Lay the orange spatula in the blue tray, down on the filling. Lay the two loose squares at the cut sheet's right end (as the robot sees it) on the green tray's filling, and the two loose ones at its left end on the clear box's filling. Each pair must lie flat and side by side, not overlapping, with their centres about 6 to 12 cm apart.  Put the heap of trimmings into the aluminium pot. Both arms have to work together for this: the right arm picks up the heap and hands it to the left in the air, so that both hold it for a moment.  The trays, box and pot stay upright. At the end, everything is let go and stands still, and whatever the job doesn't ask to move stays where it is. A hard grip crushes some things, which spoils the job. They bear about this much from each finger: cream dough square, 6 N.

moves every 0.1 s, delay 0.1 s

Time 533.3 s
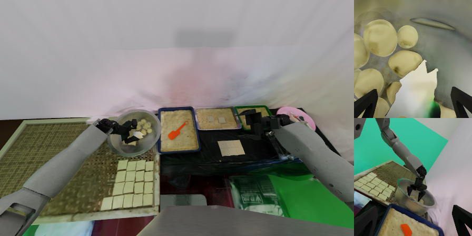C556 R570614316402492482488449585089e654611222 L438680338554582520535500406087e383614223 E500556

L490467492
L492462488
L492456486
L492452484
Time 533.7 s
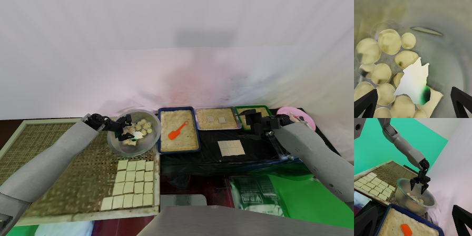C556 R570614316402492482488449585089e654611222 L434665335554581520536500407087e377606220 E500556

L492453484
L494457484
L495461484
L496472487
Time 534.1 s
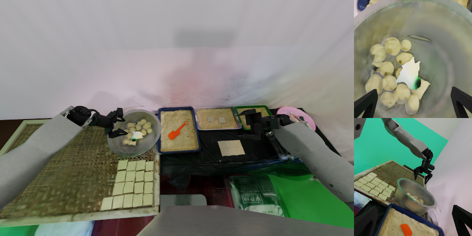C556 R570614316402492482488449585089e654611222 L432645331554581521536500407087e369595216 E500556

L497482490
L499493493
L501499495
L501501496
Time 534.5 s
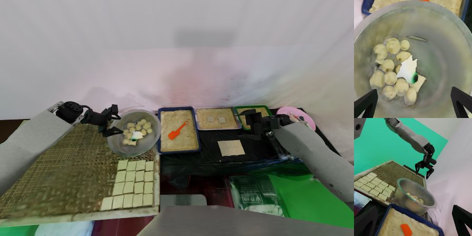C556 R570614316402492482488449585089e654611222 L430638329553582521536501407087e366588215 E500556

L501500497
L501500497
L501500498e502503499
Le502503499
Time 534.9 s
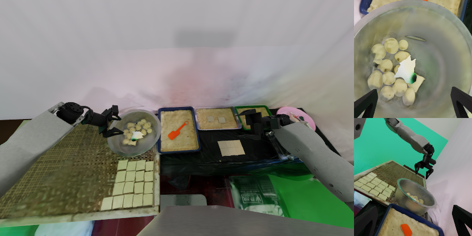C556 R570614316402492482488449585089e654611222 L430639328554582520535500406087e366588214 E500556

hold
hold
hold
hold
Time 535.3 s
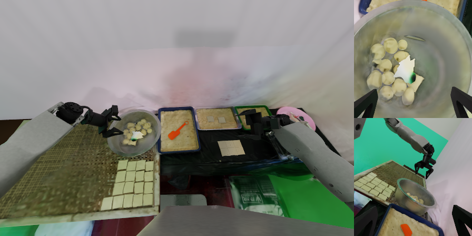C556 R570614316402492482488449585089e654611222 L430639328554582520535499406087e366589214 E500556

hold
hold
hold
hold
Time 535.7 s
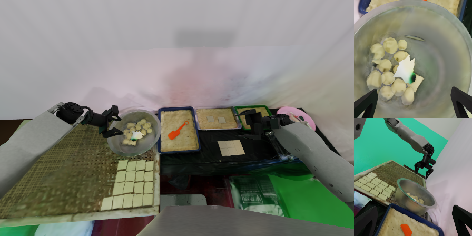C556 R570614316402492482488449585089e654611222 L430639328554582520535499406087e366589214 E500556

hold
hold
hold
hold
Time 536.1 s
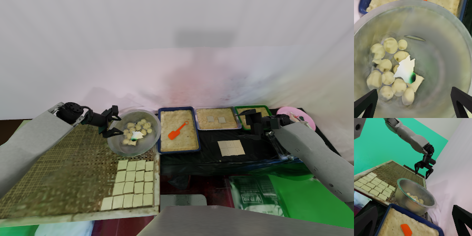C556 R570614316402492482488449585089e654611222 L430639328554582520535499406087e366589214 E500556

hold
hold
hold
hold
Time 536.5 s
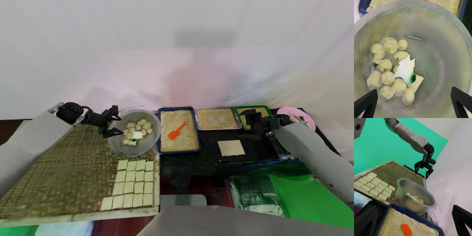C556 R570614316402492482488449585089e654611222 L430639328554582520535499406087e366589214 E500556

done
